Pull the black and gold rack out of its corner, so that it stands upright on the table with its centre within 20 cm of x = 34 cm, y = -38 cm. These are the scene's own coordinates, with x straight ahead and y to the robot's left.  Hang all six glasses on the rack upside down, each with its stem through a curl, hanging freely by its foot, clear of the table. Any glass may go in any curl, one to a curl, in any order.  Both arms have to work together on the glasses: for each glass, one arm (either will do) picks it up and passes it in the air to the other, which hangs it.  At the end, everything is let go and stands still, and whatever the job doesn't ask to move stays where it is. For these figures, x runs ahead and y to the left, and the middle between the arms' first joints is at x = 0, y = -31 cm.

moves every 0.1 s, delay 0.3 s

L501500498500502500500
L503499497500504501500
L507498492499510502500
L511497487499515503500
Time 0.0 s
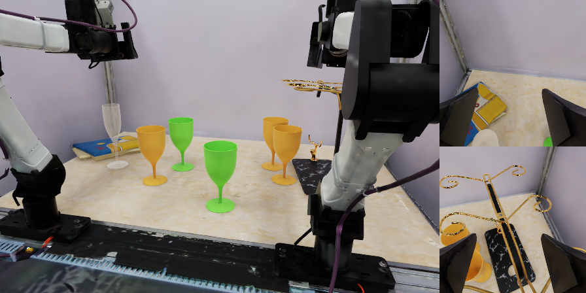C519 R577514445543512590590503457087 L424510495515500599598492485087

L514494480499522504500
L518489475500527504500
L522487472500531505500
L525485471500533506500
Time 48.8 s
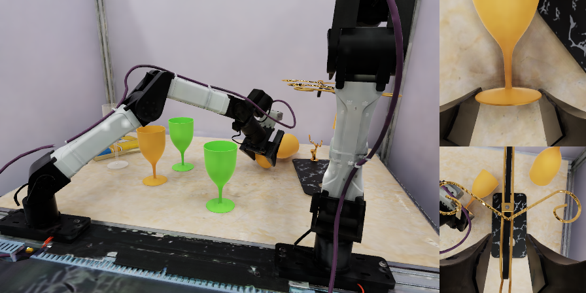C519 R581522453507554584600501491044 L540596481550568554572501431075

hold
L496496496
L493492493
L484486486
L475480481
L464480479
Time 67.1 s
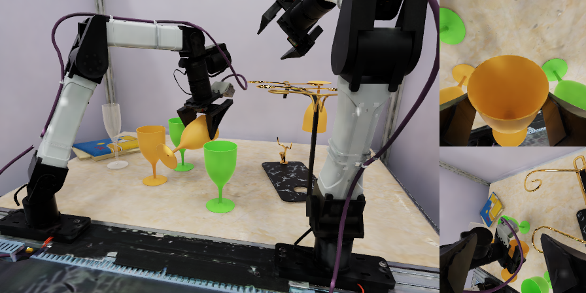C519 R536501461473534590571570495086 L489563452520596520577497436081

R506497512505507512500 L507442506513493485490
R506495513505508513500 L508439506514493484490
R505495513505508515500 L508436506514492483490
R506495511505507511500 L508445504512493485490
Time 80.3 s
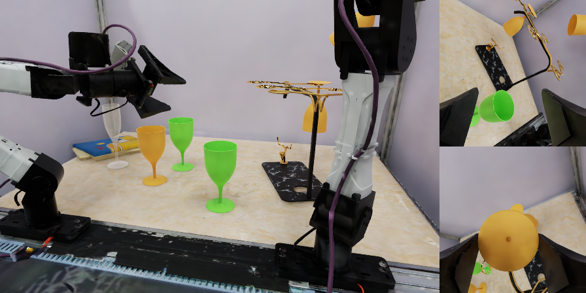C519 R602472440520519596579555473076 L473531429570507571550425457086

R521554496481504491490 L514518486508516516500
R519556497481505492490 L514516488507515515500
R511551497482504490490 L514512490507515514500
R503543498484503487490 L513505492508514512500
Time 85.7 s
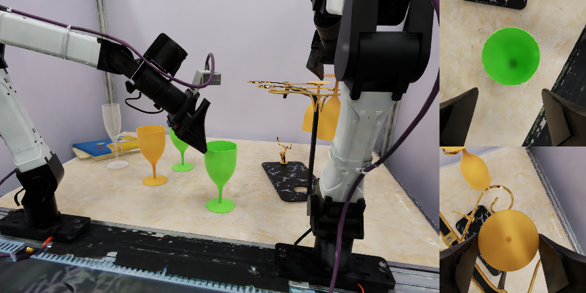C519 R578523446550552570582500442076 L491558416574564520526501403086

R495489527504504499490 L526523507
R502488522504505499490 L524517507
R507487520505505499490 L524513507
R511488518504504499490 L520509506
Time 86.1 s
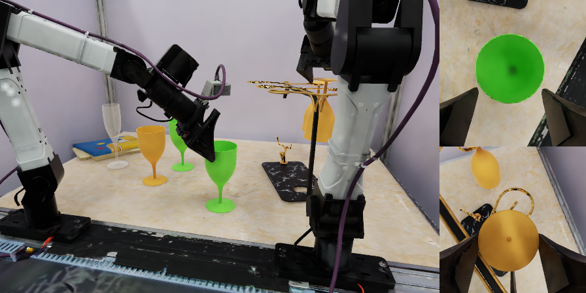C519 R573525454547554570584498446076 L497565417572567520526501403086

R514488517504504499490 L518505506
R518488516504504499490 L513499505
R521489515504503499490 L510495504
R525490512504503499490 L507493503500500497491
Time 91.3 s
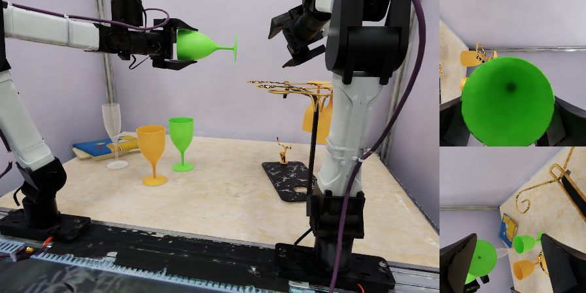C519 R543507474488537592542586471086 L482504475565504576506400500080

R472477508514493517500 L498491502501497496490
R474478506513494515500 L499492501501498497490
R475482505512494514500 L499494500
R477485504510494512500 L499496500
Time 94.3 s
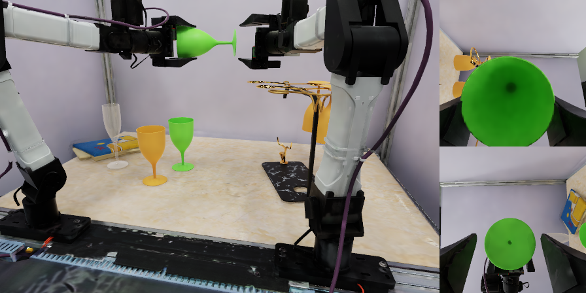C519 R517502478459502591499600498086 L481502476562501579501400501080

R494500498
R496500502
R499500506
R500500509
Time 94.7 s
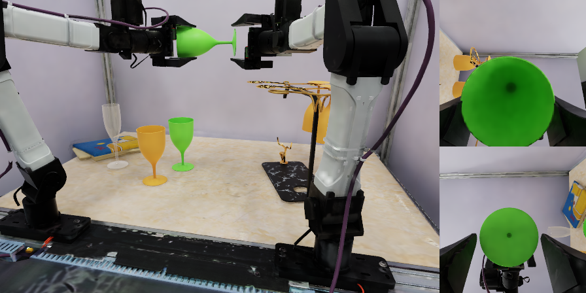C519 R512502476455502589499600498086 L481502476562501579501400501080

R500498510
R500493507
R501489504 L501497500
R502488500503501500491 L501496500
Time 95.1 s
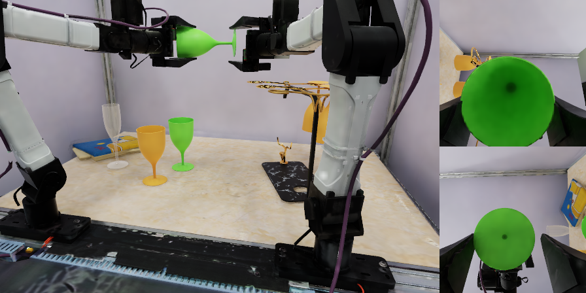C519 R511504478455504589499600496086 L481502476561502579502400502080

R503488497502501500491 L501496500
R503489497502501500482 L501496500
R503491497501501499482 L500495500
R503492497501501499482 L500495500
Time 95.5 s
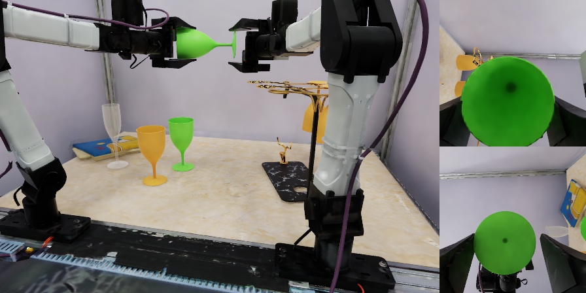C519 R511504479455503589499600496082 L481503476561503579502400502080

R503492497501501499491 L500495500
R503492497501501499491 L500495500
R503492497501501499491 L500495500
R503492497 L500495500
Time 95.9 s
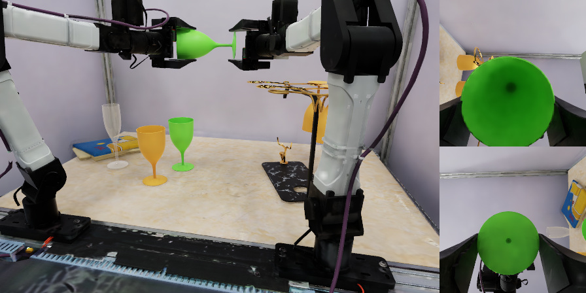C519 R511504479455503589499600497076 L481503476561504579503400502080

R503492497 L500495500
R503493497 L500496500
R502495497 L500497500
R502497498
hold
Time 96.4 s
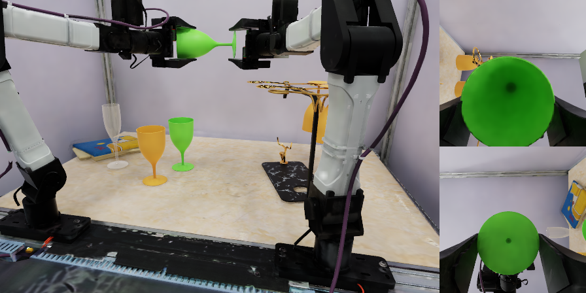C519 R511503479455502589500600497076 L481503476562503579502400502080

L499502501
L499502501
L499502501
L500502501
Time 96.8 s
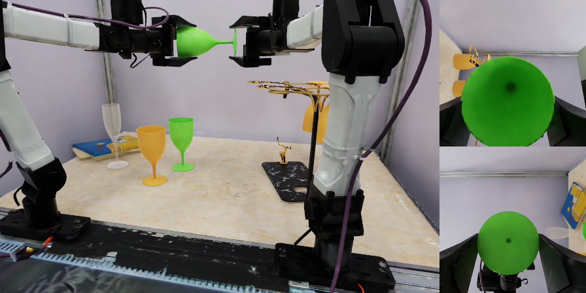C519 R511502478455502589501600498076 L482502476563501578501400501080

L500502501
L499502501
L499502501
L499502501500499501514
L500502501500499501508
L500502501500499501507
L500504500
R500497500 L501504499
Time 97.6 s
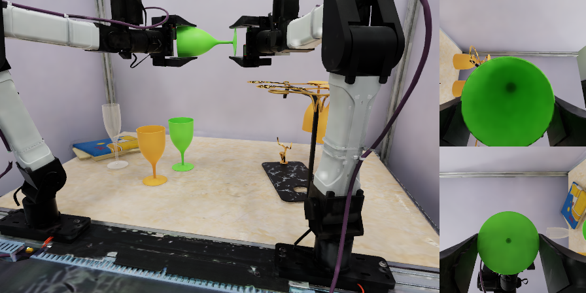C519 R511502478455503589500600497076 L482501476562501578501400500083

R500497500 L501504499
R506497501 L495504499
R513497501 L488504498
R516498501502499497490 L474505495499501503500
R520500501502499495490 L461508490499502504500
R518502502502500493490 L461511489499502505500
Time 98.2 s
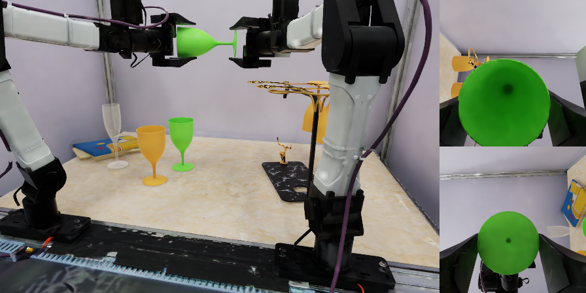C519 R511503478455504589499600495076 L481501476561500579500400500086

R513507502501500489490 L465518479500505510500
R509512503501500485490 L474524471500508514500
R505509502501500484490 L476539466498510520500
R502504502502499488490 L485547475495509519500
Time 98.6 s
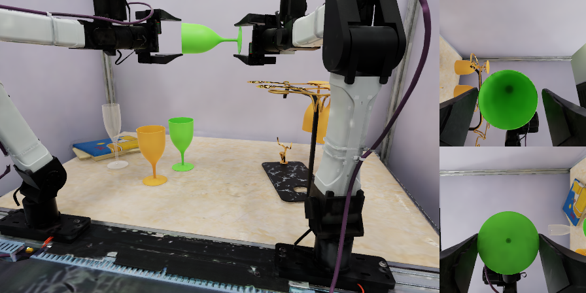C519 R515501477453503588501600498076 L470497475559497581500400497087

R502507503502499485490 L486555476494510522500
R502510504502498481490 L487561476494511525500
R502510505501499482490 L488561478493510524500
R502513506501498479490 L488561476495511526500
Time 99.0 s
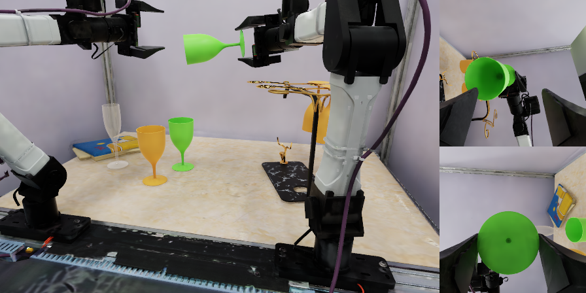C519 R516503477454508588514599498076 L460494466561495579508401488087

R501520507500498476490 L490563476496512528500
R501525508499498472490 L491570480497513532500
R501526508499498470490 L492574483497513533500
R500526507499499469490 L494574485497514534500
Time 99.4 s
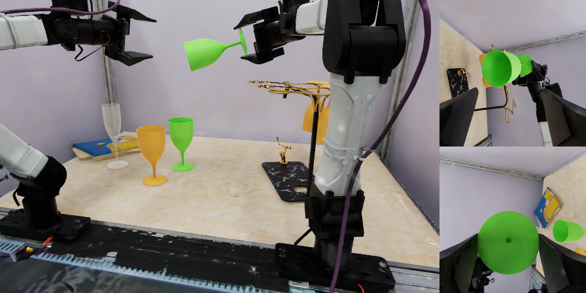C519 R517502476454513588530595502076 L454500460565503576524404483087

R499527506499498469490 L495574486497513533500
R500528506499498468490 L496572486498513533500
R501528507499498468490 L496571487498513533500
R502527507499499468490 L496570487498513533500
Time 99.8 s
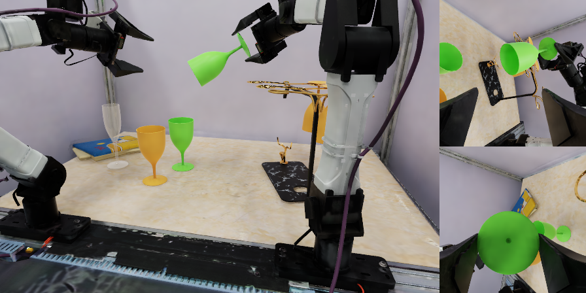C519 R517504476456523587553585504076 L451510456567515572547415475087

R502527507499499468490 L495569488499513533500
R503526507499499468490 L495569488499512533500
R504526507500499468490 L493569488499511533500
R507526508500499467490 L492569488499510533500
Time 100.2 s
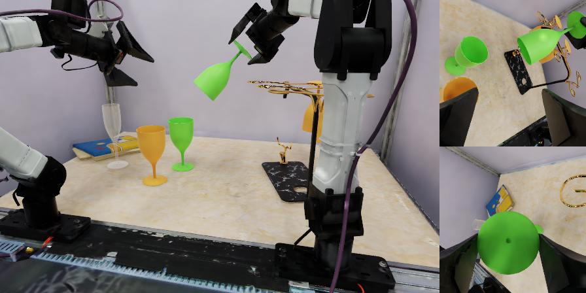C519 R516508476461534586574567507076 L449520454567528569565433464087

R509526508501498467490 L490568488499510533500
R515524511502498468490 L489568489499510534500
R520524512503497468490 L488567489500510534500
R529522515504496472490 L488564489499509532500
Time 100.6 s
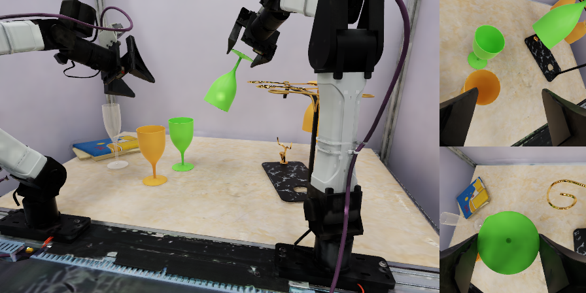C519 R516512476469543585589543510076 L449531452564539566576454453087

R532521517505495477490 L488560489498507528500
R532521518504495482490 L488553490497506525500
R530521517504496487490 L489547490496504521500
R523513515504496491490 L490542490495504518500
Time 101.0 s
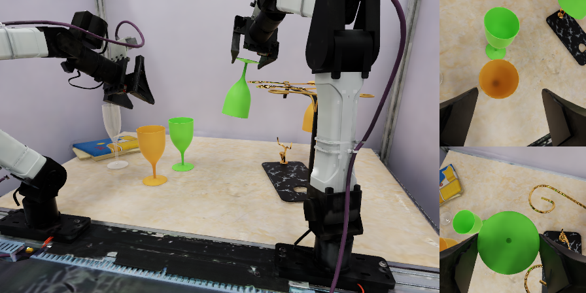C519 R520515477477547585597518516076 L448541451558549565580478445087

R515508514505495495490 L491540490494503515500
R512504512505495497490 L491538490493503513500
R510505511505496498490 L492537489493503512500
R510506510504497498490 L493535489492503511500
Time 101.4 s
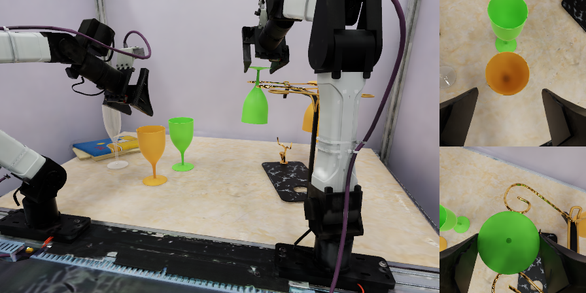C519 R529520480481549585598505519076 L447547451553554566581492442087

R509504509504497499490 L494535489492503511500
R510502509504498499490 L494534489492503511500
R509502508504498499490 L494535489492503510500
R507503507503499499490 L495533488492502509500
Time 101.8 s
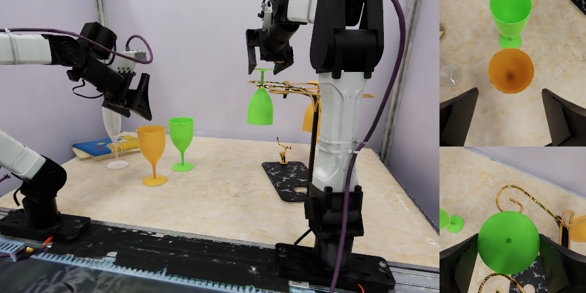C519 R532522481479547586597502522076 L446549451551555566581497441087

R503503506 L495532489492502508500
R502501505 L495530489492502508500
R502501505 L495529490491502507500
R502502505 L495529490491502507500
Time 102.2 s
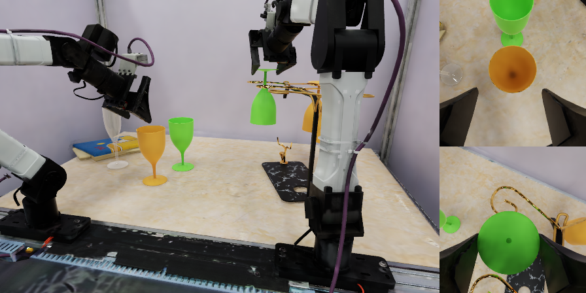C519 R534522482478546586597501524076 L446550451549557566580500440087

R502502505 L495525490492502506500
R502502504 L497518492494501504500
R501500502 L498509494497501502500
R501500501 L500503497
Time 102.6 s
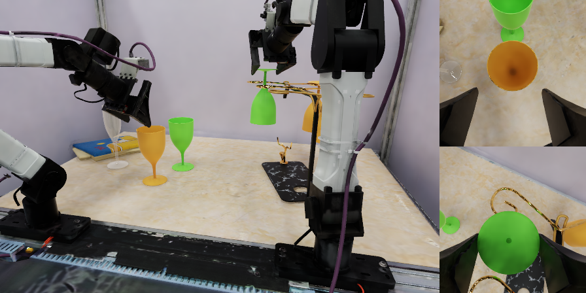C519 R534522483478545586597500524076 L445554450548560564580501440087

R500501500 L501498499
L501497500
L501497500
L501497500
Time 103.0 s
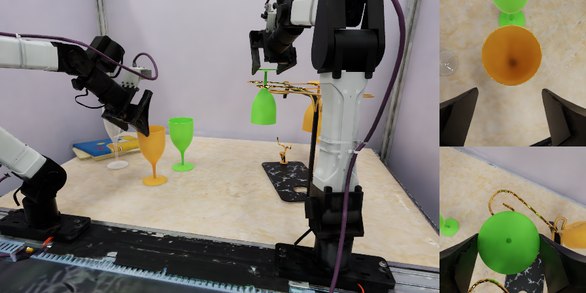C519 R535522484478544587597500524076 L444559448545566560580501440087

L501497501
L500498501
hold
hold
hold
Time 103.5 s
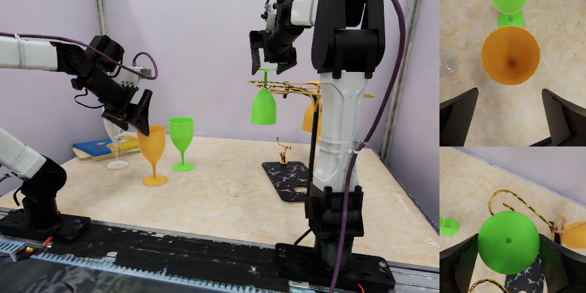C519 R535522484478544587597500524076 L444559448546565561579501439087

hold
R502501504
R504501509
R508501519
R511502529
R510503533
R507506531
R500505525
R495503521
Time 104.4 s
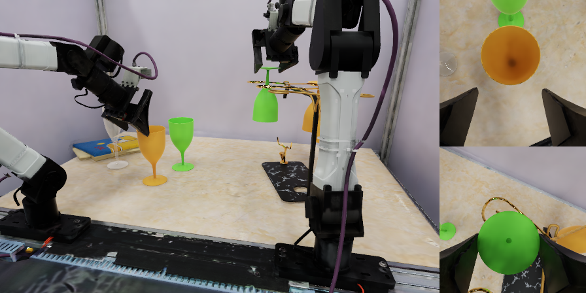C519 R537521489479543588597500523076 L444559448546565561579501439087

R490501517 L503502503
R486502515 L505505506
R481503513 L510512513
R479504512 L514519519
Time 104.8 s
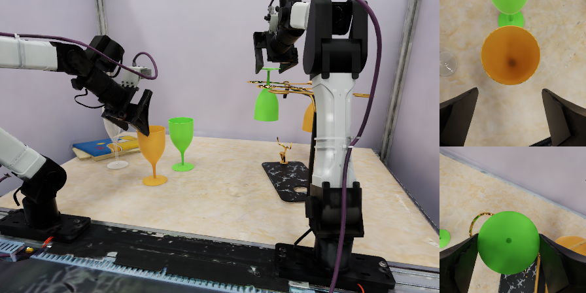C519 R539522496479544587597500523076 L444559448546565561579501439087

R475504510 L516524522
R475504509 L517528522
R476504507 L516523521
R477504505 L516516520503500498500
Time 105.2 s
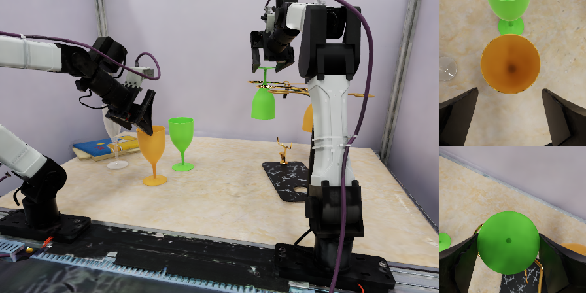C519 R536522500478543587597500525076 L447560451546564561579501439087

R479507501 L513511518503500498500
R481510497 L511511515
R487516497 L506508510
R491520498 L504506506
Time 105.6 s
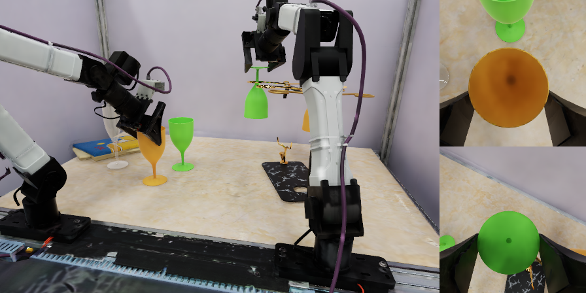C519 R530522502477544587597499526076 L451568456545567560579501439087

R495512498502502502490 L501504503501500499491
R495498499505502502490 L501504501501500500491
R495496496503501502490 L500505500500500500482
R495496496502501502490 L500506499500500500482
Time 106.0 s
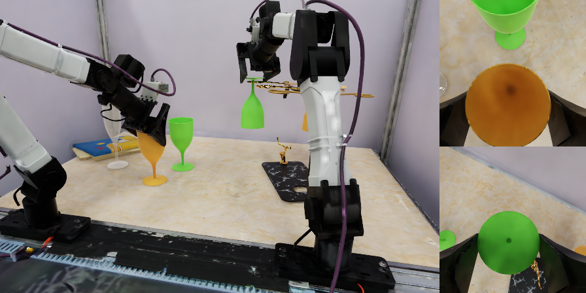C519 R527530502478548585597499526076 L453570459546565560579501439086

R494496496501501502514 L499499500500500500491
R495495496501501502512 L499493499499500500491
R495495495500501502510 L500484496498499498491
R495495495 L502475495497498495490
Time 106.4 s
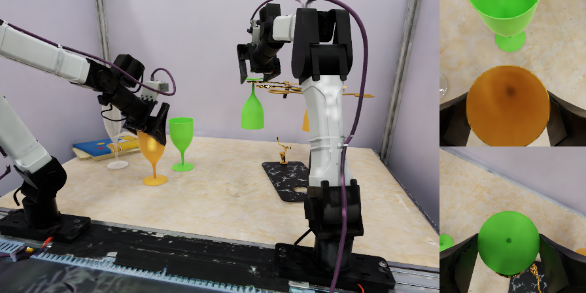C519 R527531502478545586597499525076 L454569460546564561579501439082

R495489494 L504469492495496488490
R496482494 L508464491494495481490
R498469492 L511464490493493476490
R501456491 L512464489492492473490
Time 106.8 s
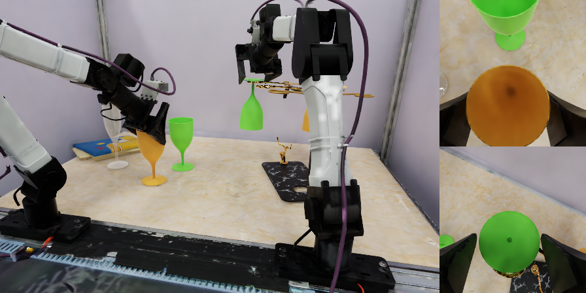C519 R527531502478545586597500525086 L453568459546565561580500440082

R501462493 L511472491493494479490
R499480492498501505500 L512472491493494478490
R497506492492501508500 L512473491492494476490
R495513487489501515500 L513471490492493473490
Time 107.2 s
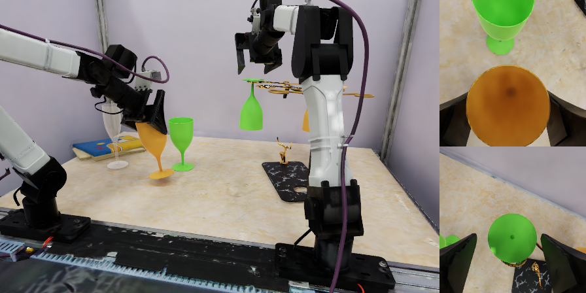C519 R526519500477541588597500525086 L455561457553559561582483445082

R493507484491502520500 L513468490492492470490
R492501481492502525500 L514469489492492470490
R492492480495503528500 L514469490491492469490
R493481483498503530500 L514469490491492469490
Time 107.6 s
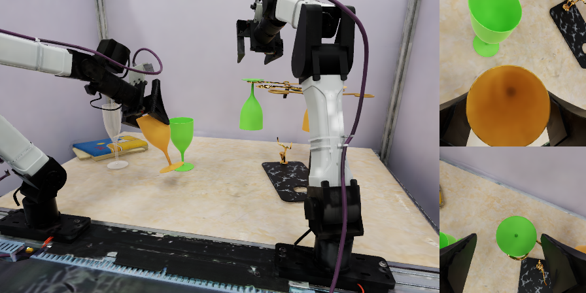C519 R526514498476540588597506523086 L457556455559554560581467451082

R495479486499504531500 L514468490491492469490
R494480488499504531500 L514466491492492469490
R493483489498504531500 L514465491492492469490
R493485489498503531500 L515464490492493469490
